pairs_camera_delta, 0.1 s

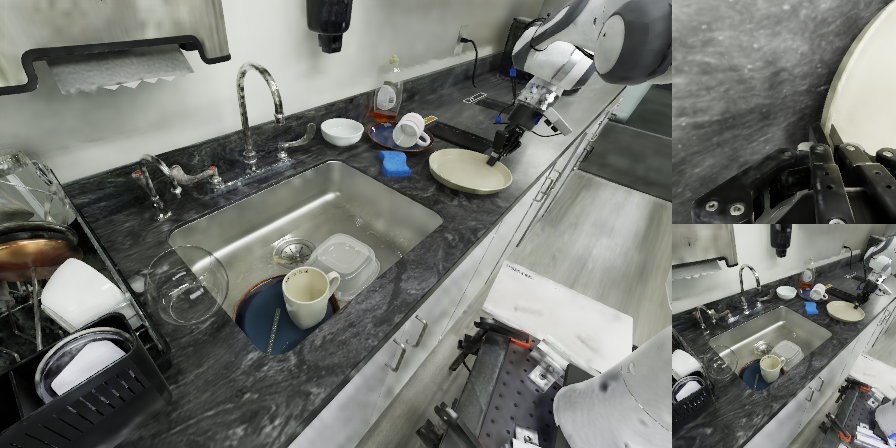R 466 -185 922, -43 81 40, -75 -6 -66, 4. Camera 463, 5 -76 -65

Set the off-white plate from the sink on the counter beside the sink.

position x=-1 y=+4 z=+5 rotation rx=+0.0 ry=-0.1 rz=+0.3 grip=-4
